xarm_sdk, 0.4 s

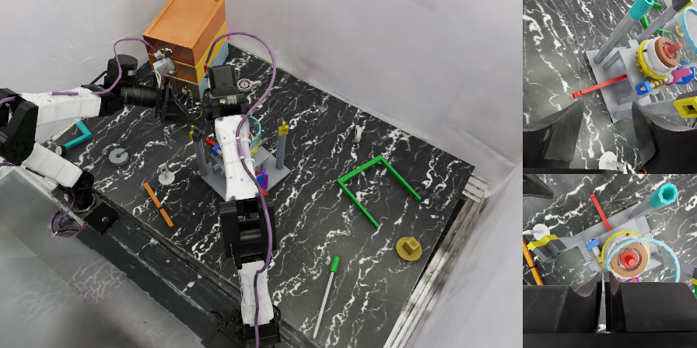R 320 48 225, 37 47 -80, 81 -59 2, 4. L 333 204 160, 66 -68 -33, -49 -72 50, 61. Camera -167 -423 1105, 42 31 -85, 60 -80 1
right.set_servo_cartesian([320.2, 48.0, 224.6, 178.3, -36.9, 55.1])
right.set_gripper_position(39)
left.set_servo_cartesian([333.3, 203.6, 160.1, 123.6, -53.4, 15.9])
left.set_gripper_position(572)

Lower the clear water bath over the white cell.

right.set_servo_cartesian([323.4, 58.7, 197.3, 180.1, -37.4, 53.3])
right.set_gripper_position(0)
left.set_gripper_position(565)
